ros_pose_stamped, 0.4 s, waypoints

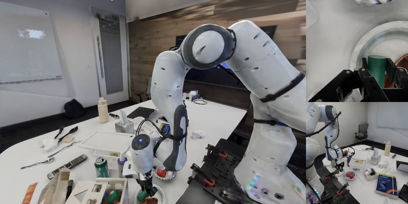R 371 246 27, 6 -16 -98, -100 2 -7, 34. Camera 78 553 654, 62 -71 -34, -75 -67 3
pose: {position: {x: 0.3711, y: 0.2461, z: 0.0272}, orientation: {x: 0.697, y: -0.712, z: 0.080, w: 0.035}}
gripper: {position: 0.0345}

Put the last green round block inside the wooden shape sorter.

pose: {position: {x: 0.3695, y: 0.2455, z: 0.0303}, orientation: {x: 0.693, y: -0.715, z: 0.082, w: 0.039}}
gripper: {position: 0.0002}
